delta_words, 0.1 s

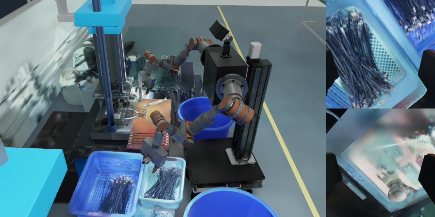R -157 1193 2003, -25 97 -3, -73 -17 67, 72. L -74 1138 1110, -24 97 -2, -70 -16 69, 72. Camera 1219, 0 56 83, 100 0 0

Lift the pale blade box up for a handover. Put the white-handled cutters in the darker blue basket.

R right 5 away 3 tipnear 1 ccw 2 close 39 L left 1 up 2 away 12 close 32
